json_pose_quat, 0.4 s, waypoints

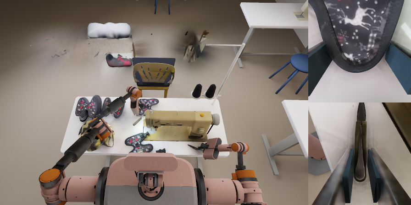R 322 -327 19, 23 51 -83, 91 -41 0, 14. L 623 127 13, -2 -11 -99, -100 -5 3, 58. Camera -94 -8 1276, 54 0 -84, 2 -100 1
{"right": {"position": [0.322, -0.327, 0.019], "rotation": [0.158, -0.803, -0.521, -0.243], "gripper": 0.014}, "left": {"position": [0.623, 0.127, 0.013], "rotation": [0.049, 0.723, -0.688, 0.032], "gripper": 0.058}}

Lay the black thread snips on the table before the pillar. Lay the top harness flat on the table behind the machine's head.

{"right": {"position": [0.322, -0.327, 0.020], "rotation": [0.163, -0.801, -0.523, -0.243], "gripper": 0.031}, "left": {"rotation": [0.048, 0.725, -0.686, 0.035], "gripper": 0.078}}
